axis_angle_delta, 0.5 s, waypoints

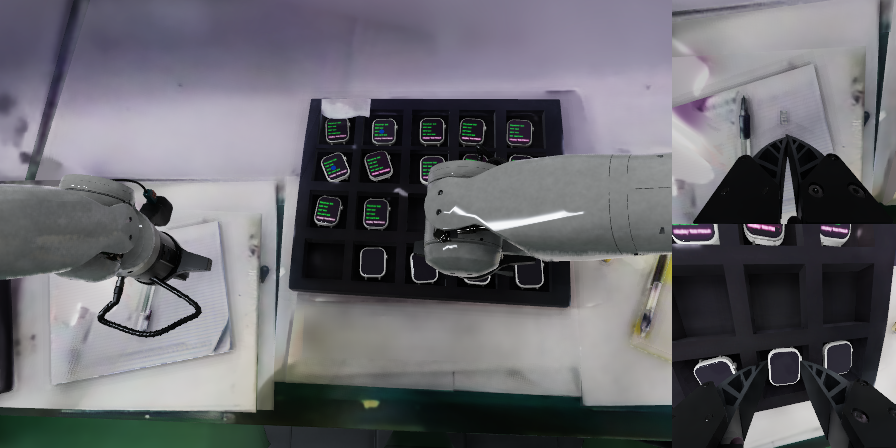R 289 -82 24, 0 -14 -99, -10 -98 14, 37. L 283 344 26, 0 0 -100, -9 -100 0, 5. Camera 137 -2 846, 26 14 -96, 3 -99 -14

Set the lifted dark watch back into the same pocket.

right position: -0.1 0.2 -0.1; rotation: 0.78 -0.03 0.62 0.6; gripper: 3.0
left position: 0.3 -0.1 -0.8; rotation: 0.02 -0.61 -0.79 0.3; gripper: 0.2
